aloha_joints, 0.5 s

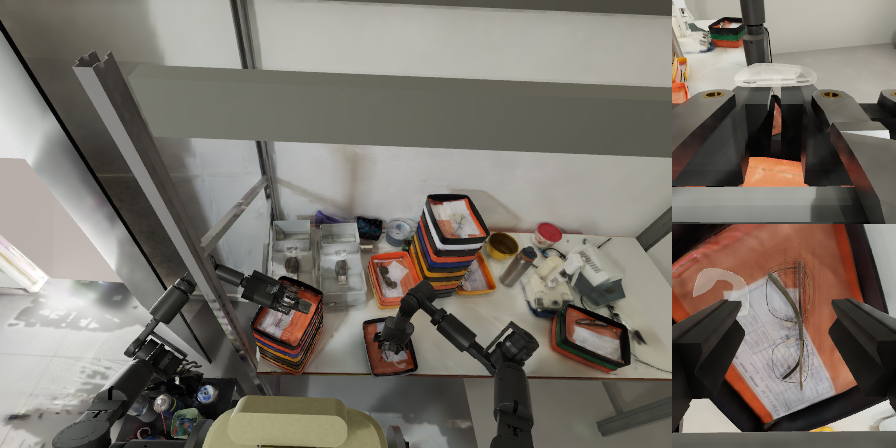R joints -33 65 25 -76 61 90 -120, 428 -274 91, -1 4 -100, 28 96 3, 52. L joints -135 -82 127 -72 -98 77 69, 450 30 351, -22 -92 -31, -97 23 0, 4. Camera -56 -48 1344, 66 -1 -75, 3 -100 3
[-2.350, -1.433, 2.211, -1.250, -1.712, 1.353, 1.211, 0.05, -0.572, 1.135, 0.441, -1.322, 1.070, 1.579, -2.090, 0.67]

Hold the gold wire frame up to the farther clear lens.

[-2.350, -1.433, 2.211, -1.250, -1.712, 1.353, 1.211, 0.08, -0.605, 1.148, 0.433, -1.286, 1.048, 1.533, -2.114, 0.66]
